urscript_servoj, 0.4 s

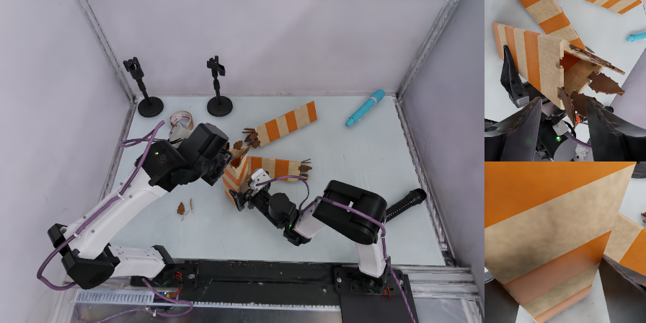R joints 62 112 35 76 17 1, 271 80 100, 73 69 -2, 69 -73 0, 73. L joints -47 72 86 -69 -25 -91, 231 111 296, 67 -11 -74, 55 -59 59, 43. Camera -184 21 963, 53 6 -85, 4 -100 -4
servoj([1.0736, 1.9625, 0.6101, 1.3236, 0.3047, 0.0145]) # right
rq_move(38) # right
servoj([-0.8153, 1.2522, 1.4976, -1.2058, -0.4282, -1.5799]) # left
rq_move(126) # left

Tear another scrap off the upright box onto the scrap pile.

servoj([1.0714, 1.9677, 0.6066, 1.2814, 0.3026, 0.0155]) # right
rq_move(56) # right
servoj([-0.8143, 1.2562, 1.5037, -1.2121, -0.4197, -1.5750]) # left
rq_move(255) # left
